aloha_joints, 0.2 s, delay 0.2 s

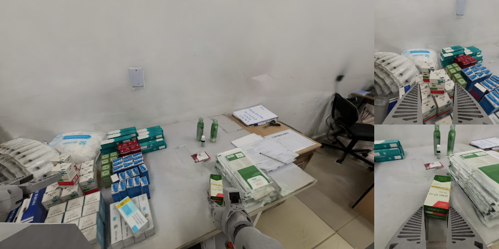R joints -122 -27 -22 -143 29 -40 -39, 142 -114 28, 79 8 -61, 9 -100 0, 56. L joints 139 12 -62 -151 -48 51 -17, 100 480 206, 85 6 -52, 7 -100 0, 79. Base. Camera -237 25 613, 86 -2 -51, -1 -100 2
[2.430, 0.205, -1.088, -2.635, -0.830, 0.896, -0.289, 0.66, -2.122, -0.471, -0.382, -2.499, 0.513, -0.698, -0.685, 0.46, 0.000, 0.000, 0.000]

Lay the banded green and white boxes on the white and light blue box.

[2.430, 0.205, -1.088, -2.635, -0.830, 0.896, -0.289, 0.67, -2.095, -0.453, -0.396, -2.651, 0.563, -0.886, -0.738, 0.43, 0.000, 0.000, 0.000]
